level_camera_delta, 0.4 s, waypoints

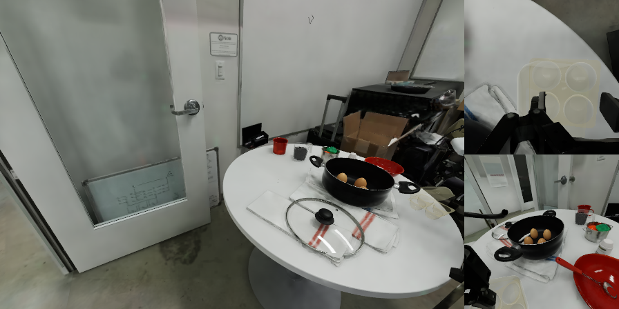R 767 409 516, 7 97 24, 35 20 -92, 56. Camera 516, 0 46 89, 100 -1 0

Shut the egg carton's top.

R504500480489499497501
